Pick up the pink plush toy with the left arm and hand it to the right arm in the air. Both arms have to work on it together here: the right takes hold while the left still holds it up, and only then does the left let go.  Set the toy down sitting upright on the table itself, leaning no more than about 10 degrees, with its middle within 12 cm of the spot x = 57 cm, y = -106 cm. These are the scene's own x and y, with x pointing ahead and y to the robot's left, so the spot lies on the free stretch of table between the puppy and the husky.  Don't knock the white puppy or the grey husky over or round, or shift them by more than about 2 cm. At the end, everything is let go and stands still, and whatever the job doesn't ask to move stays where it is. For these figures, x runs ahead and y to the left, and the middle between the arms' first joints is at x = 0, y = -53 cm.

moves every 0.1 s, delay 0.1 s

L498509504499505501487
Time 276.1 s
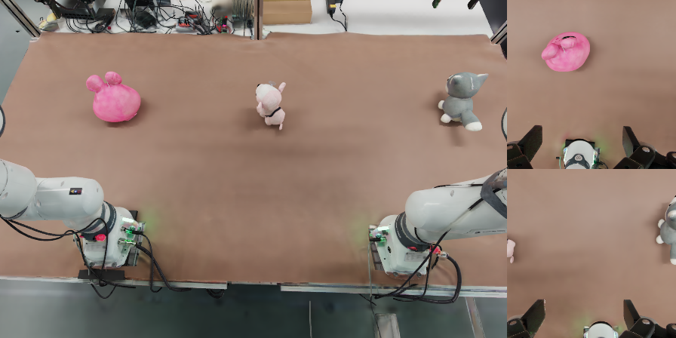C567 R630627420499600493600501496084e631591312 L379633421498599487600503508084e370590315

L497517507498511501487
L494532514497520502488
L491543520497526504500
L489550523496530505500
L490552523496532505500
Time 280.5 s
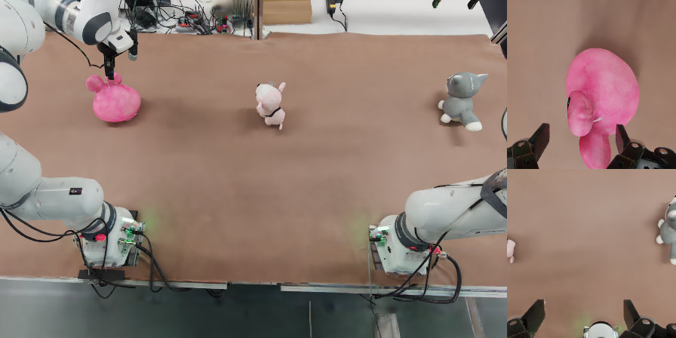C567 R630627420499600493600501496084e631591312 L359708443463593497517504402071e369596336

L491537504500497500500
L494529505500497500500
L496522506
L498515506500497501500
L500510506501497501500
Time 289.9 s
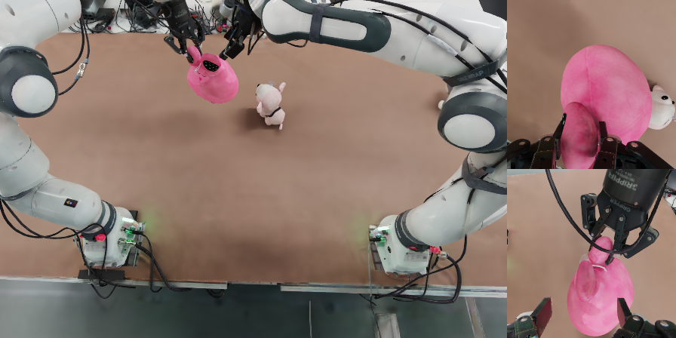C567 R477655417439579509512499599072e605602330 L452674426523592470573504568034e382600341

R476530501501504502500
R472535501501504501500
R470537501500505501500
R473532502500504501500
R477526504500504501500
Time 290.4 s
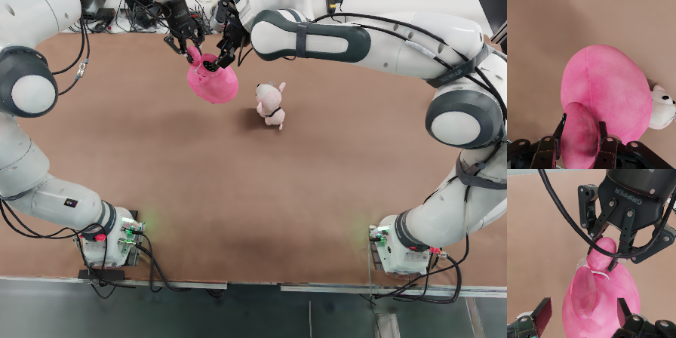C567 R469665417438578511514497599072e601605334 L452674426523592469573505568034e382600341

R482518505500503500500
R486512506499503500500
R490505505499503500500
R493502505500503500500
R495500504500503500500
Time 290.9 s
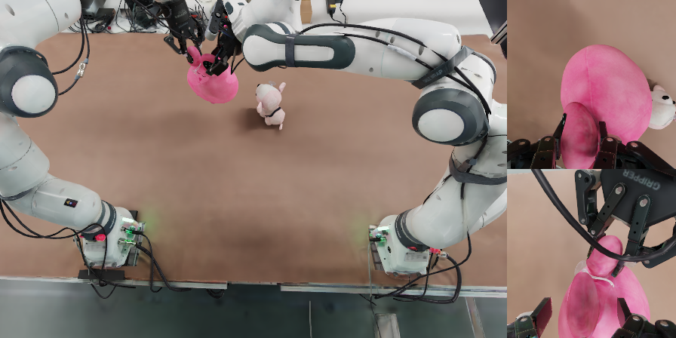C567 R464672418437577511514498599072e598609337 L452674426523592469573505568034e382600341

R495500502500503500500
R496501502500503500500
R496501502500503499500
R496502501500503499460
R497501501500502500460
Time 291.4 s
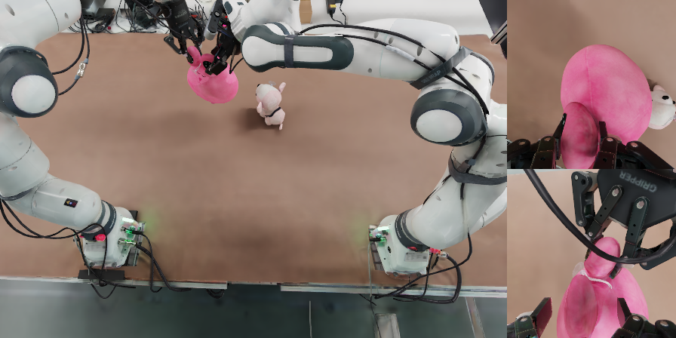C567 R464671418438577512516497599072e597609337 L452674426523592469573505568034e382600341

R498501501499501500460
R500501502500500500460
R501500502500500500460
R501500501500500500468
R501500501500500500470
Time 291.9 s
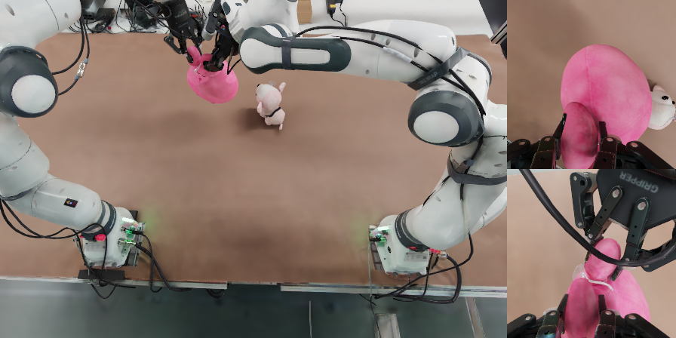C567 R463672418438577513517497598030e596610337 L452674426523592470573505568034e382600341

R501500501500500500471
R501500501500500500471
R501500501500500500472
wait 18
L500500499500500500537
L500500499500500500537
L500500499500500500537
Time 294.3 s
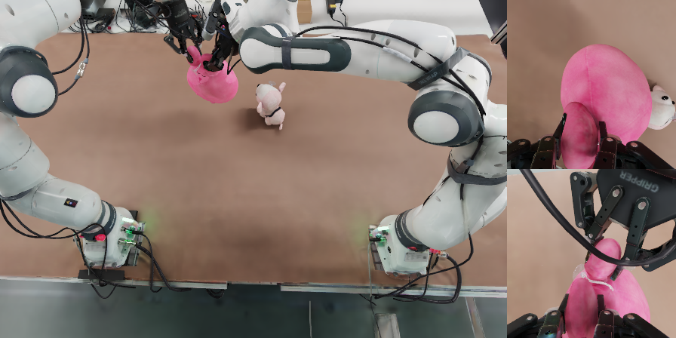C567 R463672418438577513517497598029e596610337 L452674426523592470573504568034e382600341

L500500500501500500528
R498499496 L499500502501500500516
R496498493 L499501503
R495498492 L499502503
R495498493 L499502503
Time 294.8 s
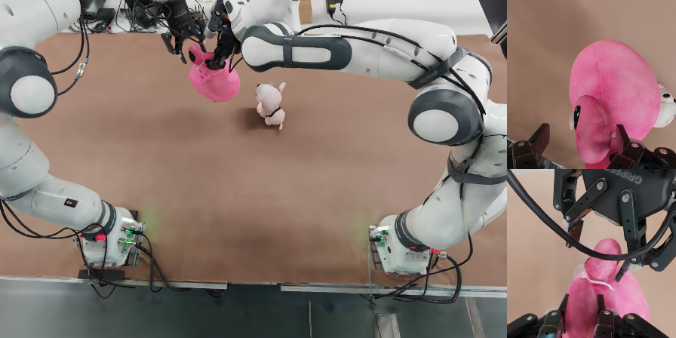C567 R464672420438577513518498598029e597610337 L452673425522592469573505568071e382599341

R497498494 L499502503
R498498497 L499502503
L499502503
L499502503
L499501502
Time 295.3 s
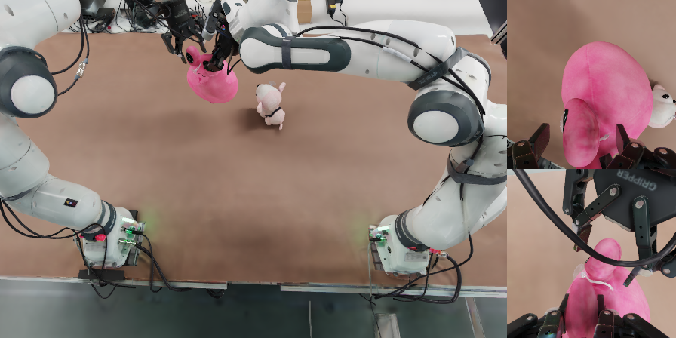C567 R463672418438577513517498598029e596610337 L452673425523592469573504568071e382599341

L496488505
L493475508
L481457511
L471443511
R509498501 L454447504
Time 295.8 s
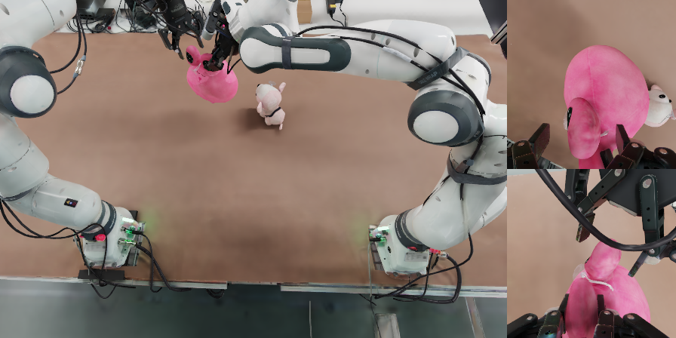C567 R463672419438577513517498599029e597610337 L449668427523593470573504568071e381599340

R516496502 L443456495
R532491504 L436473484
R546487503 L433485475
R565483500498501500490 L433495467
R579481497497503500490 L433499462
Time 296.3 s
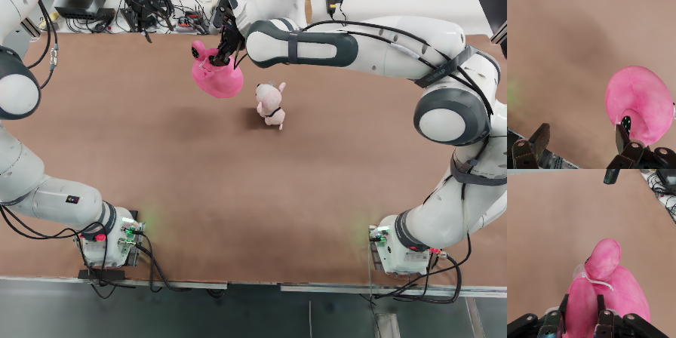C567 R469669423438577514517496598029e600607335 L427654426523593471573503568071e375596334

R589482495497505499490 L439500463
R594484494498506499490 L445499465
R594488492498507499490 L458499471
R593492492498507499490 L468500477
R592496493498507499490 L483500484
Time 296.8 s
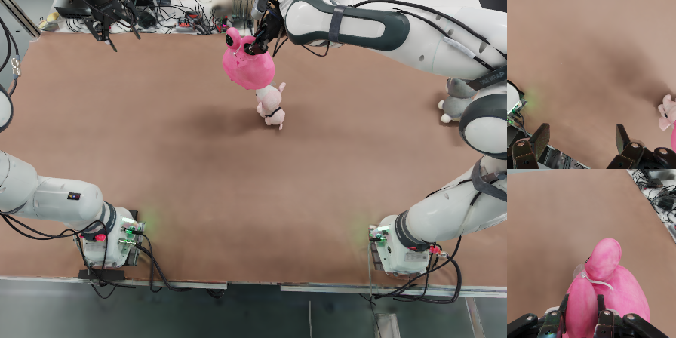C567 R499661426438577517522496597029e614596323 L405653417524593471573503569071e370591321

R592498496498508500490 L493500490
R592499498498508501490 L499500494
R591501498498508501490 L500500497
R589503498498508501490 L500499498
R587505498498508502490 L500499498
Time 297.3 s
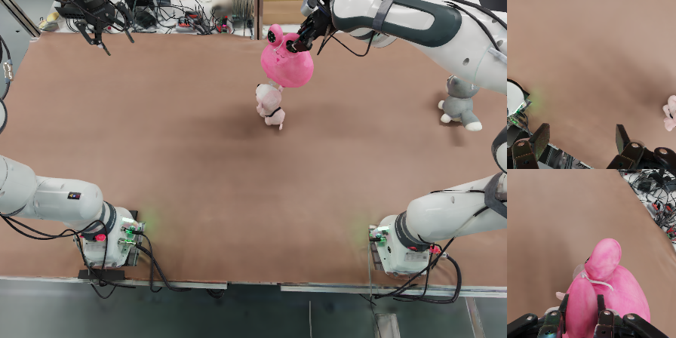C567 R529661427441578521530497595029e621591308 L401654415524593471573503569071e369591318

R585507498498507502490 L500499498
R584509498499507503490 L501498498
R583512498499507503490 L501498499
R581514499499508504490
R579517499499508504490 L500498501
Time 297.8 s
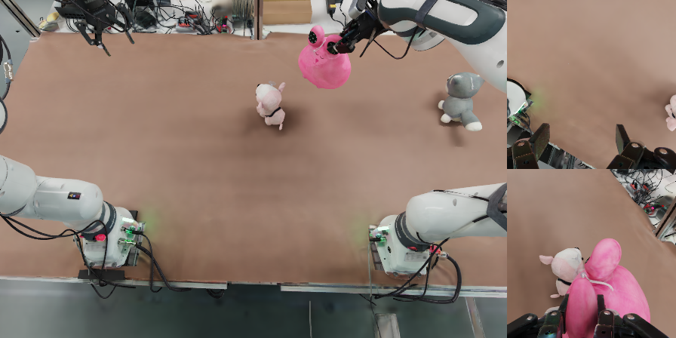C567 R566665430445579526539497592029e626589298 L402654414523593470573504568071e369591318

R577518499499507504490 L499498501
R576521499499507504490 L499498501
R574523500499507504490 L499498501
R572526501500507504490 L500498502
R570528502500507504490 L500499502
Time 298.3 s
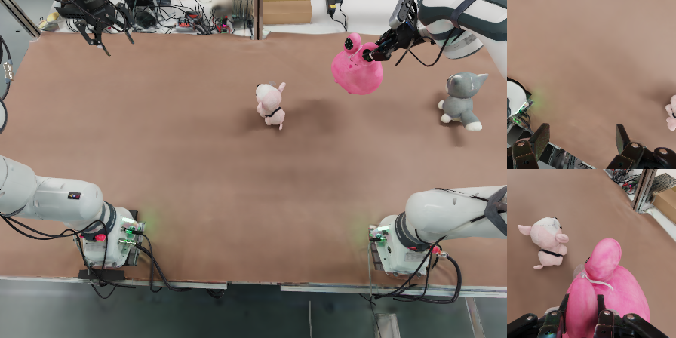C567 R597675431448580530547498588029e630589296 L401654414523593470573504568071e369591318

R566535503500507504490
R564542506500508504490
R557553508500507504490
R552561510500507504490
R540565510500505503490
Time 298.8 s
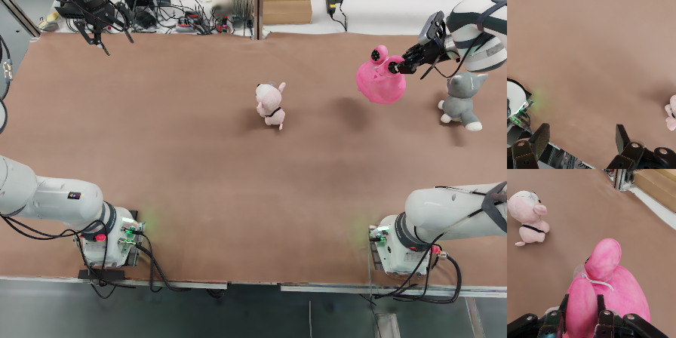C567 R623689430449579534553498585029e633589301 L401653414523593470573504568071e369591318

R530565509500504502490
R517557508500503502490
R509548507501503502490
R504534507501503502490
R503523507502503502490
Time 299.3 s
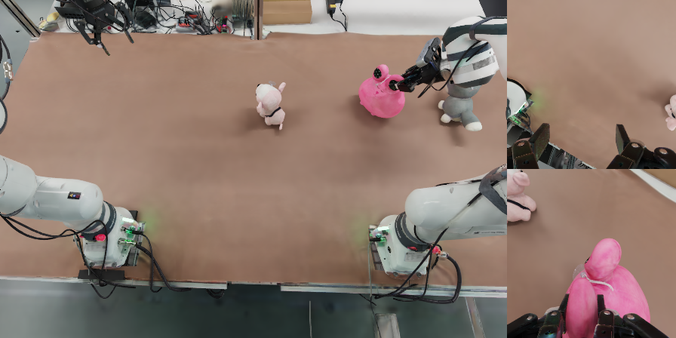C567 R633712431448579533554500584029e635592316 L401653414523593470573504568071e369591318

R501514507502503501490
R501509508502503501490
R500506507502503501490
R499505507502503502490
R499505507502503502490
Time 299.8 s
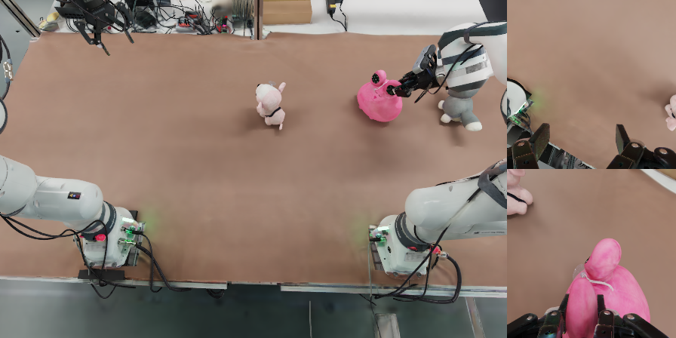C567 R634718431448579533555500584029e636593320 L401653414523593470573504568071e369591318

R499505507502503501490
R500504507501502501490
R499502507
R499501507501502501490
R499501506501502501490
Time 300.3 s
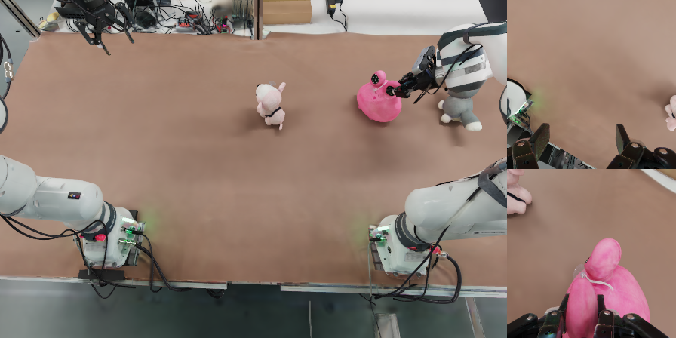C567 R634719431448579534555500584029e636593321 L401653414523593470573504568071e369591318

R499501505501502501490
R499501505501502501490
R499501504
R500501503
hold
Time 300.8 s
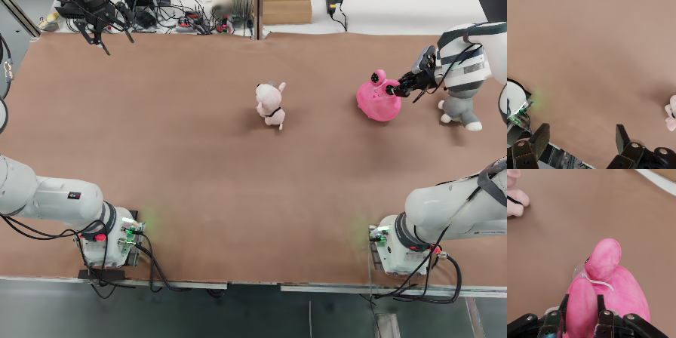C567 R633719432448578535556500583029e636594322 L401653414523593470573504568071e369591318

hold
hold
hold
hold
R499500499500500500540
R499500499500500500540
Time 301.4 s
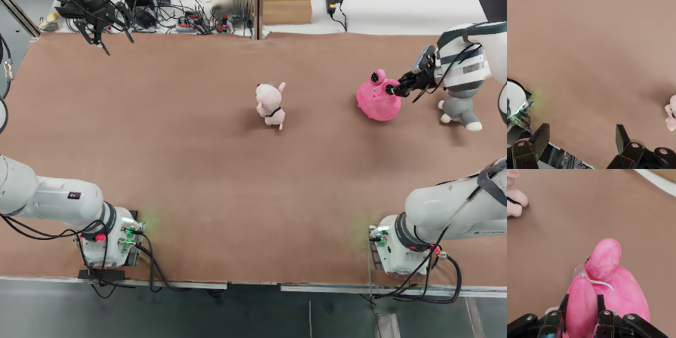C567 R634719433448578535556500583029e636594322 L401653414523593470573504568071e369591318

R500500499500500500540
R500500499500500500536
R500500499500500500524
R500500499500500500512
hold
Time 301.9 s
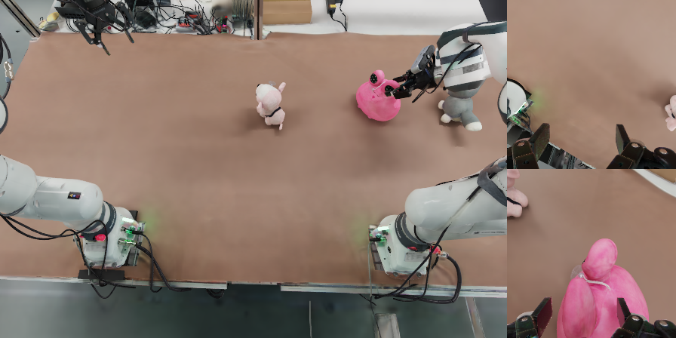C567 R633719433448578535556500583072e636594322 L401653414523593470573504568071e369591318

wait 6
R506492495
R512483491
R522465484
R531449477
R534436470
R533430466
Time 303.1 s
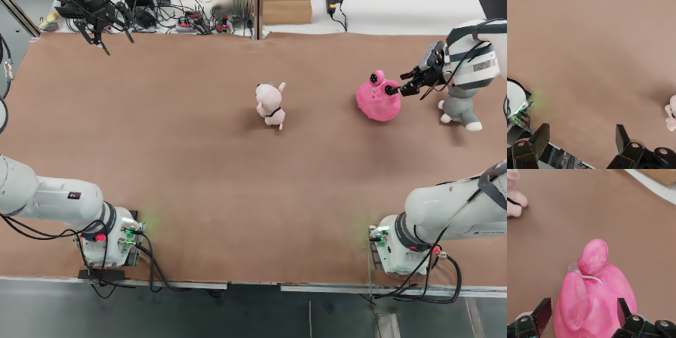C567 R639712432449578537556497583072e636592317 L401653414523593470573504568071e369591318

R528435466
R522443468497501501500
R516458472496501501500
R513470476496500500500
R509485481495500500500
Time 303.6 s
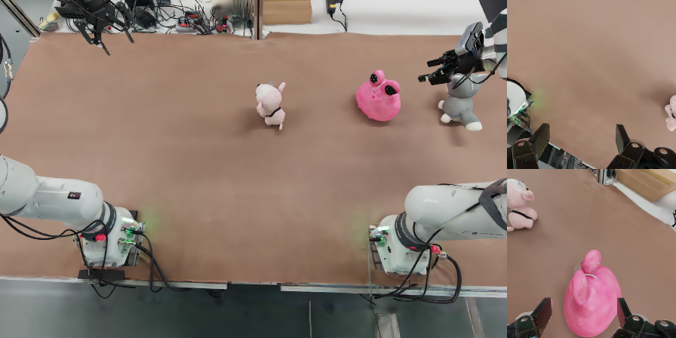C567 R648689425448576539556496582072e636589301 L401653414523593470573504568071e369591318

R506495484495500500500
R504500487495500499500
R504502488495500499500
R504502488495500499500
R504501488495500499500
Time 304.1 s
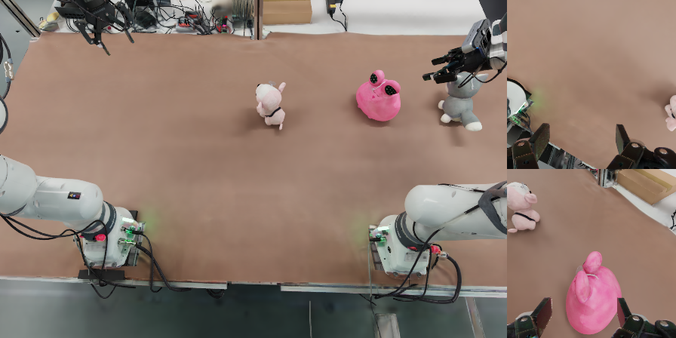C567 R649686424448576539556496583072e636589298 L401653414523593470573504568071e369591318

R503500490496500500500
R502498493
R501497496
R501497498
hold
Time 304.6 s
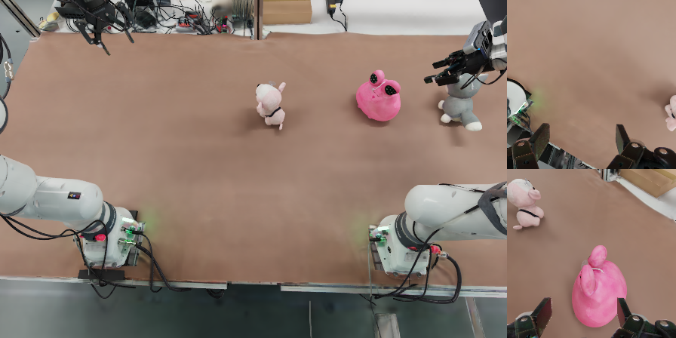C567 R650686421448578536556500583072e636589297 L401653414523593470573504568071e369591318

hold
hold
hold
hold
hold
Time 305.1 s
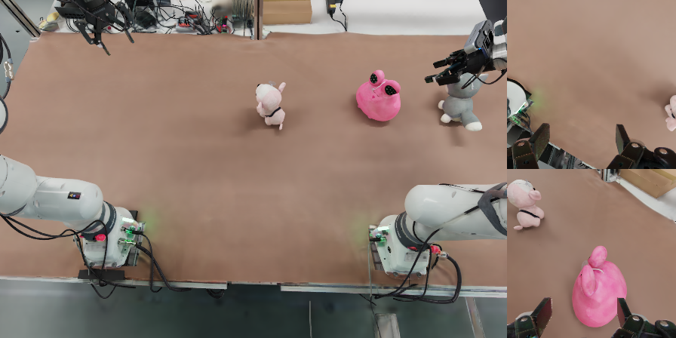C567 R650686421448578536556499583072e635589296 L401653414523593470573504568071e369591318

hold
hold
hold
hold
hold
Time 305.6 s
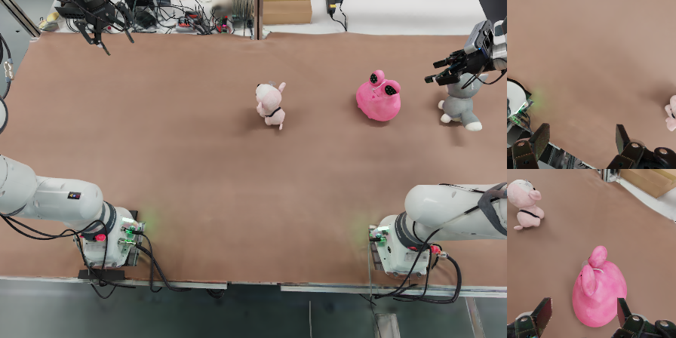C567 R650686421448578536556499583072e635589296 L401653414523593470573504568071e369591318

hold
hold
hold
hold
hold
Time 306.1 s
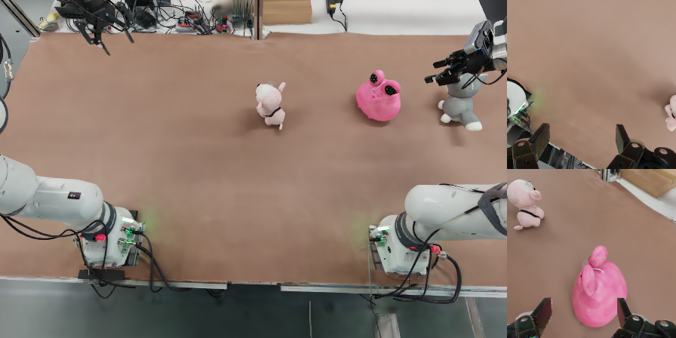C567 R650686421448578536556500583072e635589296 L401653414523593470573504568071e369591318

done
